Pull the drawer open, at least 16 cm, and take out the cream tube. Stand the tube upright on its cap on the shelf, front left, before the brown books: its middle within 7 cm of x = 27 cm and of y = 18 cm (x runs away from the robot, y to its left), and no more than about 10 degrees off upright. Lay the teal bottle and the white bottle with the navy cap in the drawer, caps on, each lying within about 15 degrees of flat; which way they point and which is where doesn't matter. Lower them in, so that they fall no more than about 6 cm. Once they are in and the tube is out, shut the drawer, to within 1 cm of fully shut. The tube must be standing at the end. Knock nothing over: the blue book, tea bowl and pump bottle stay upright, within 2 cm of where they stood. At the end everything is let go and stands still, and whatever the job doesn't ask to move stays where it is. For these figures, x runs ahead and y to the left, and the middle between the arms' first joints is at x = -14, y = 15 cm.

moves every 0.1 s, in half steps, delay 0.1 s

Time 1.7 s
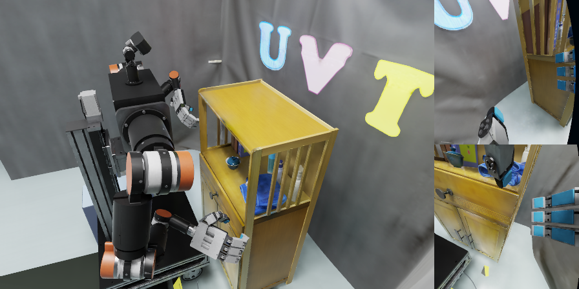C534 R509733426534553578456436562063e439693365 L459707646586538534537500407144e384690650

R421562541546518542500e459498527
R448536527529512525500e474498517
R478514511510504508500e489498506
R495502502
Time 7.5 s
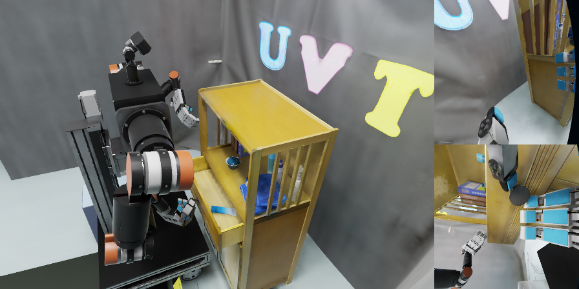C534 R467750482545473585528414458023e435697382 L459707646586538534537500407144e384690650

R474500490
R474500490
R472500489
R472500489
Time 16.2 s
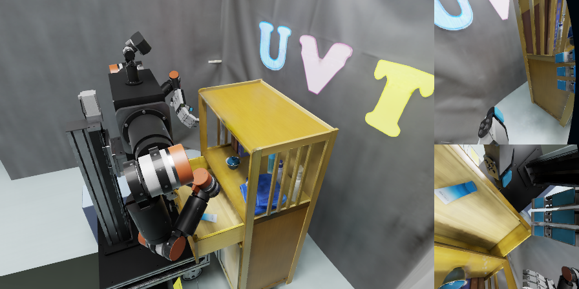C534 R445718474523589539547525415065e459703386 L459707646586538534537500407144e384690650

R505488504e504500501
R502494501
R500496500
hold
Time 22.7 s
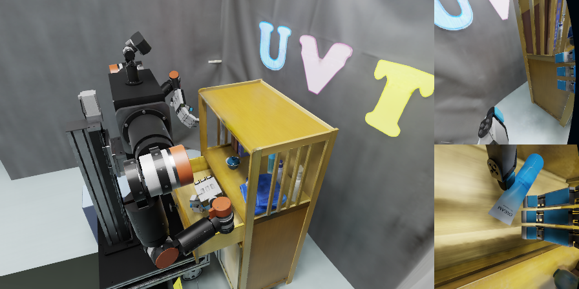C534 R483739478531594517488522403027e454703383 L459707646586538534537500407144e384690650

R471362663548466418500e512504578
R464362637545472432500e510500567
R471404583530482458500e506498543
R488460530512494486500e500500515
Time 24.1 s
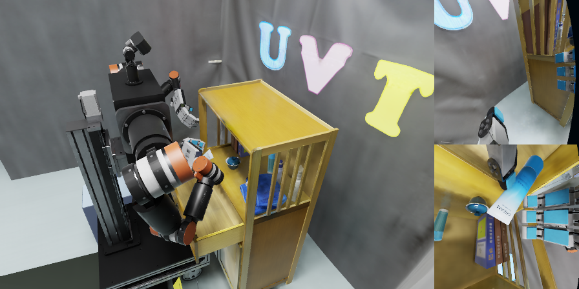C534 R479708519571541557540544419027e470701401 L459707646586538534537500407144e384690650

R529494572505488444500e611458534
R537502563504488441500e608448533
R544510550504490443500e598442531
R548510541504490448500e584442527
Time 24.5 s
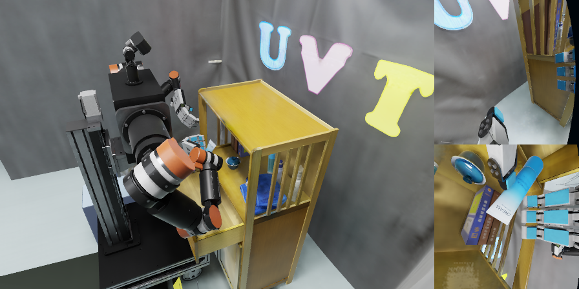C534 R486707533576507565561525425027e492692408 L459707646586538534537500407144e384690650

R549510528501492455500e566446522
R544508520501496466500e547456517
R528504511501498481500e527474509
R511502504499498491500e509490504
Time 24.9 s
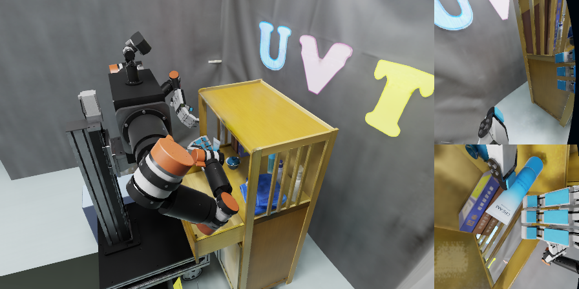C534 R496709539571483568570507429027e505682412 L459707646586538534537500407144e384690650

hold
hold
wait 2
R500508500497500503500
R500516500492502503500
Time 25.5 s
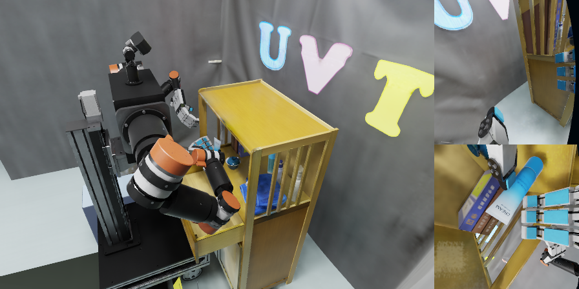C534 R496710539571483569570505429027e506681413 L459707646586538534537500407144e384690650

R502518501490502503500
R499518502490500503500
R499512502
R499508502
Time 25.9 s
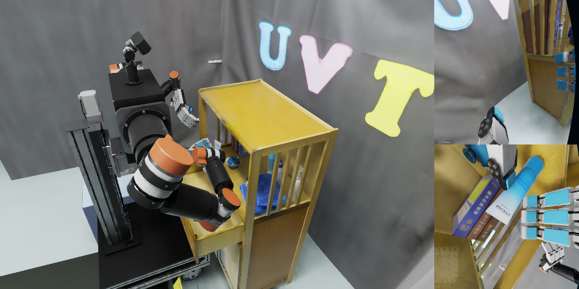C534 R496713540572489569569502428027e506680415 L459707646586538534537500407144e384690650

R500510500
R500510500
R501506498500500500514
R501502496500500500514
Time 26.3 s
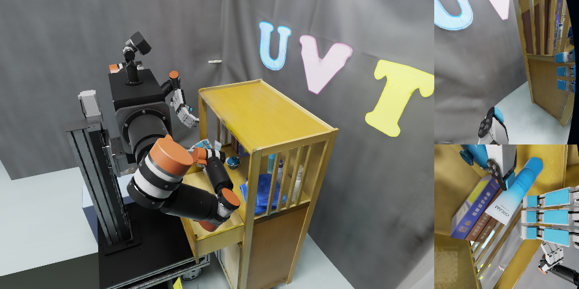C534 R496715540572489569569502428029e506681415 L459707646586538534537500407144e384690650

R503500497500500500521
R503500497500500500516
R503500497500500500521
R501500496500500500515
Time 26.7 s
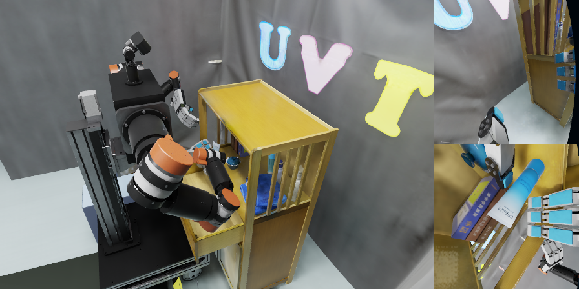C534 R497715539572489569569502428058e506681414 L459707646586538534537500407144e384690650

R493496491500500500507
R487490484
R485488483
R486486486
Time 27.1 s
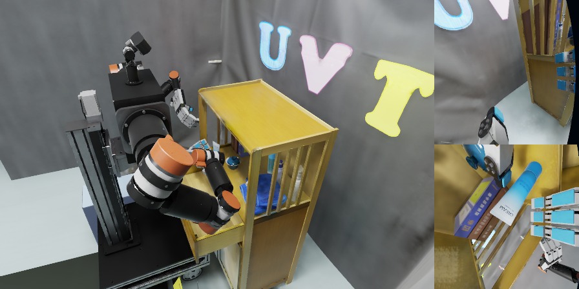C534 R495713537572489569569502428064e506681412 L459707646586538534537500407144e384690650

R486482486
R486480486
R486480486
R492490493
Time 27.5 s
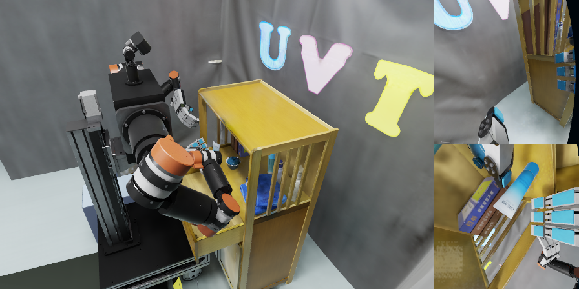C534 R492709533572489569569502428064e506683410 L459707646586538534537500407144e384690650

R492490493
R487484488
R486480488
R486480486e481516493
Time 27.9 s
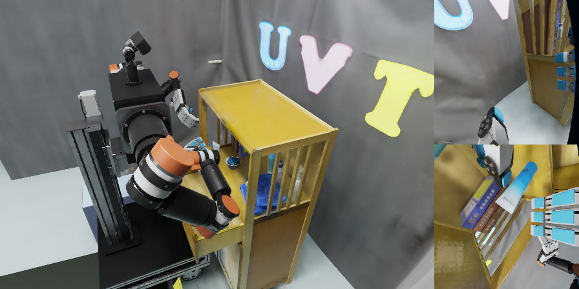C534 R490706531572489569569502428064e505683409 L459707646586538534537500407144e384690650

R492488493e483514495
R496498499
hold
hold
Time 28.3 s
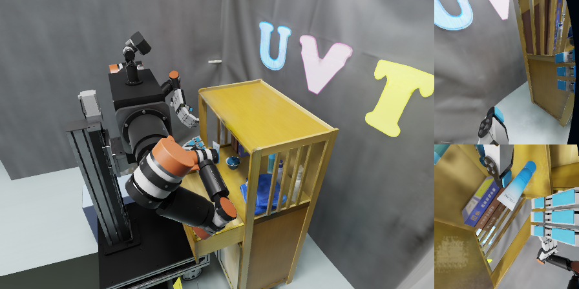C534 R488705530572489569569502428064e503686407 L459707646586538534537500407144e384690650

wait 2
R502498501501500498500e499502497
R505496498506498490500e493508491
R508492497512494481500e485514479
R512492492516492472500e479520472
R512490487519492464500e472524463
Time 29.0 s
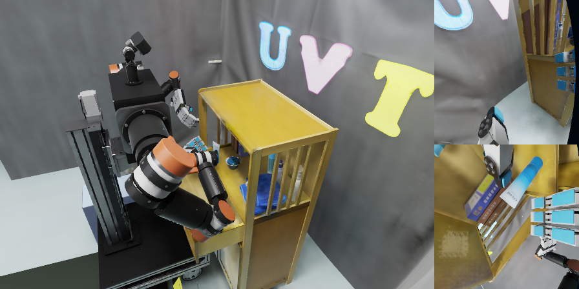C534 R490703530567476570572499431064e501687405 L459707646586538534537500407144e384690650

R506488481519490458500e465526458
R499488476519488452500e460526454
R490490470518488449500e457526450
R479492466516486448500e456522450
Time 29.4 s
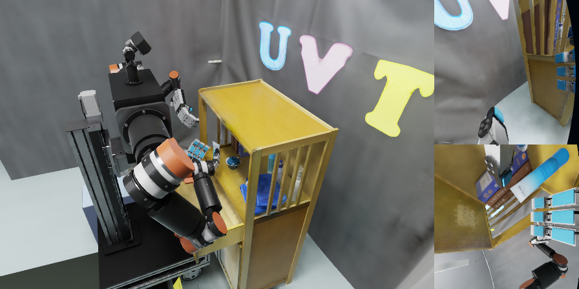C534 R490699526547445569575483436064e493693396 L459707646586538534537500407144e384690650

R472494463515484448500e456518450
R468498461512484449500e456514450
R466502462508486454500e458510455
R465504464506486459500e462508461
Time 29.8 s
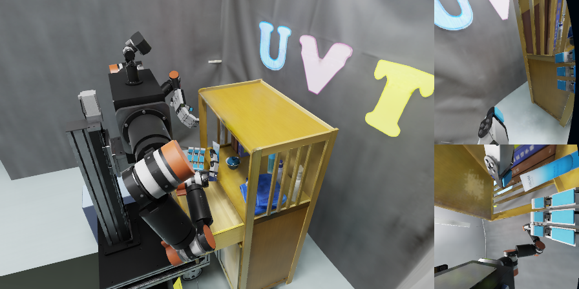C534 R483698517507424565570457443065e483697385 L459707646586538534537500407144e384690650

R467506469503488465500e470504466
R475506477502492473500e477502476
R484504487502494486500e486502486
R495502496e495500496
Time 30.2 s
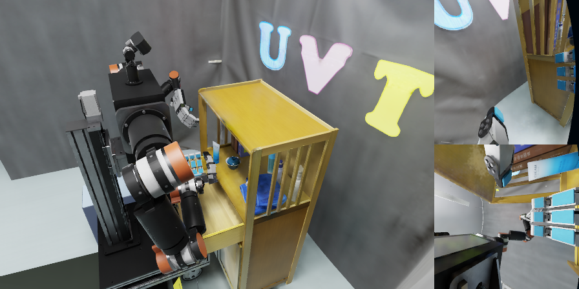C534 R478699512488424563564445446065e478697379 L459707646586538534537500407144e384690650

hold
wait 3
R503498499500500496500e498500499
R510492497502498484500e503498497
R519484497506496470500e509496495
